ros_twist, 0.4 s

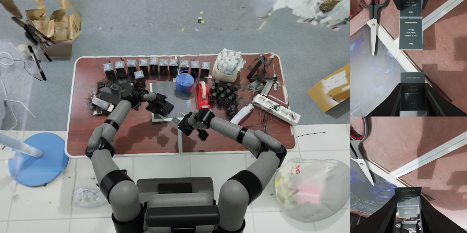R 408 -38 75, 24 31 -92, -80 60 0, 27. L 472 54 78, -28 -45 -85, -81 59 -4, 27. Camera 26 29 1272, 34 -2 -94, -2 -100 2

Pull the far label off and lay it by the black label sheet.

right_twist: {linear: {x: 0.063, y: 0.001, z: -0.004}, angular: {x: -0.01, y: 0.05, z: -0.25}}
right_gripper: {position: 0.016}
left_twist: {linear: {x: -0.037, y: 0.011, z: -0.002}, angular: {x: -0.03, y: 0.07, z: 0.15}}
left_gripper: {position: 0.016}
